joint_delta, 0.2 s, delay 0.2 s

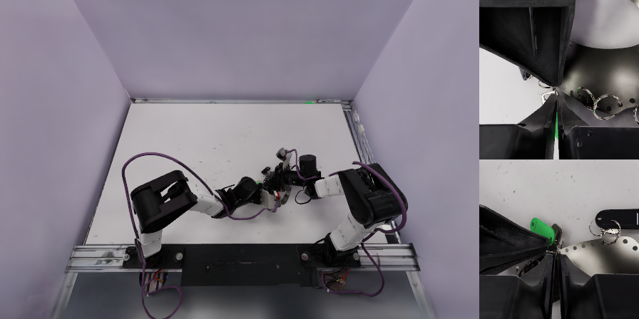R joints 14 98 27 33 -47 3, 275 -104 29, 33 84 -43, 70 -52 -49, 2. L joints -60 110 45 35 -4 45, 263 -75 26, 49 -70 -52, -77 -6 -64, 3. Camera -110 11 854, 52 -1 -86, -1 -100 0

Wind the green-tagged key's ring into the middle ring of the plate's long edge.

R504497500498459503498 L502500504515467499497
